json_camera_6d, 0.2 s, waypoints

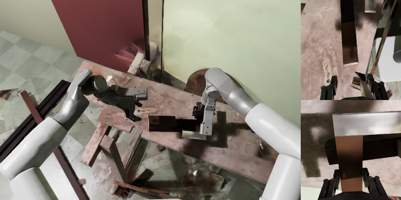R 223 72 1066, -1 48 88, -99 -10 4, 42. L -47 50 1014, 59 39 71, -3 89 -46, 57. Camera 1081, -2 -47 -88
{"right": {"position": [0.223, 0.072, 1.066], "rotation": [-0.108, 0.871, -0.479, -0.994, -0.099, 0.044], "gripper": 0.042}, "left": {"position": [-0.047, 0.050, 1.014], "rotation": [0.810, -0.246, -0.532, -0.029, 0.889, -0.456], "gripper": 0.057}}

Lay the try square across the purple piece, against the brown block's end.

{"right": {"position": [0.178, 0.054, 1.074], "rotation": [-0.055, 0.886, -0.461, -0.998, -0.043, 0.037], "gripper": 0.000}, "left": {"position": [-0.047, 0.050, 1.014], "rotation": [0.810, -0.247, -0.532, -0.029, 0.889, -0.457], "gripper": 0.058}}
